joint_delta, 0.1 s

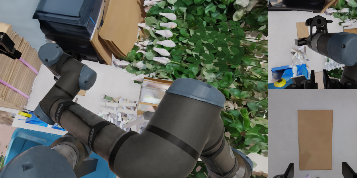R joints -22 -129 -81 -61 90 66, 385 303 45, 0 0 -100, 4 -100 0, 82. L joints -42 -76 -94 -118 75 50, 351 393 380, 0 -38 -93, 0 -93 38, 17. Camera 127 -17 899, 32 6 -95, 17 -98 0

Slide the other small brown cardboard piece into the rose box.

R501471493536500501501 L501501502498502501499
